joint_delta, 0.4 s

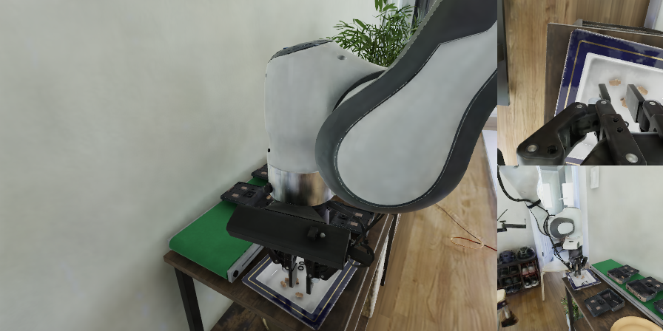R joints 33 25 -14 -128 10 152 95, 513 171 35, -1 -1 -100, 99 10 -1, 24. Camera 380 463 390, 55 -73 -42, -82 -57 -7

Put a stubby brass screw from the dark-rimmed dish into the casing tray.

R486520515509517512489499
